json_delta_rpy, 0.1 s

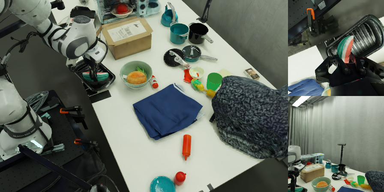R 350 187 55, -2 0 -100, 36 93 -1, 46. Camera 255 -604 929, 25 53 -81, 91 -42 0

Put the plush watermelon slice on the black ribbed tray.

{"arm": {"position": {"x": -0.1, "y": -0.2, "z": -3.3}, "rotation": {"roll": -0.1, "pitch": -0.2, "yaw": -0.2}, "grip": 0.08}}
